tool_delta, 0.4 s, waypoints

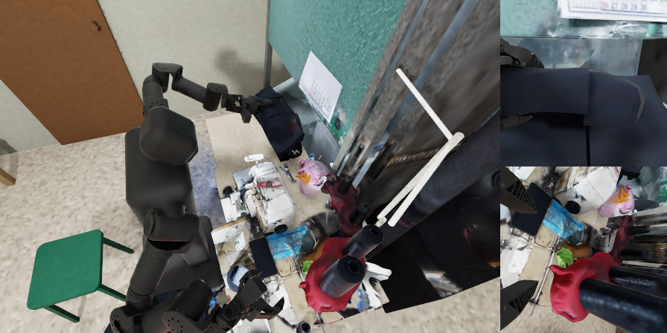R 72 886 169, 62 59 51, 64 -1 -77, 94. L 118 906 1032, 94 30 18, -29 95 -9, 34. Camera 1079, 0 81 58, 100 0 0

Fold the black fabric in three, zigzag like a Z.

L499522508520500502466
